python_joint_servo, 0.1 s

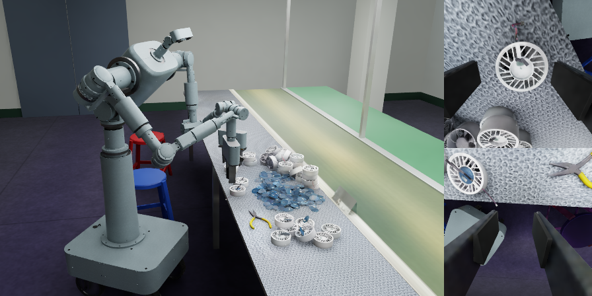R joints -2 86 -145 85 -143 107 26, 481 -139 135, 0 0 -100, 52 -85 0, 43. L joints -140 -92 133 -117 -1 121 56, 363 231 56, 1 0 -100, -99 16 -1, 88. Camera 999 -1675 866, -32 88 -34, 94 34 0
right.servo_j([-0.033, 1.509, -2.526, 1.482, -2.503, 1.859, 0.448])
right.gripper.move(0.043)
left.servo_j([-2.439, -1.614, 2.318, -2.047, -0.011, 2.114, 0.975])
left.gripper.move(0.088)

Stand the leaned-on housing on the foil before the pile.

left.servo_j([-2.436, -1.614, 2.308, -2.051, -0.015, 2.126, 0.998])
